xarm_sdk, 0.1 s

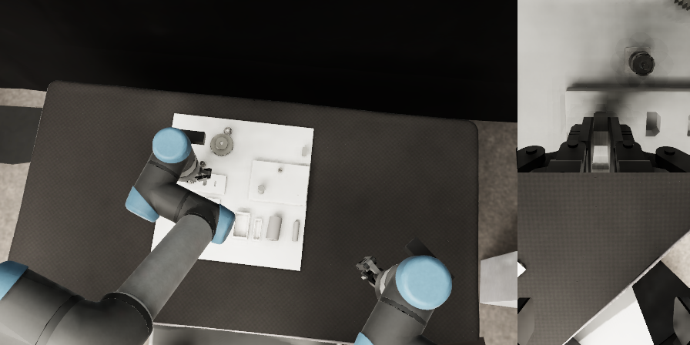R 323 -254 316, -2 -1 -100, -67 -75 2, 85. L 565 203 44, 1 0 -100, 1 -100 0, 9. Camera 246 -26 1381, 26 4 -97, 13 -99 0
right.set_servo_cartesian([322.8, -254.1, 316.5, 178.9, 0.2, -41.8])
right.set_gripper_position(849)
left.set_servo_cartesian([565.5, 203.1, 44.4, 180.0, -0.7, 0.9])
left.set_gripper_position(94)

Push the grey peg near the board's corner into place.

left.set_servo_cartesian([565.5, 203.1, 41.4, 180.0, -0.7, 0.8])
left.set_gripper_position(0)
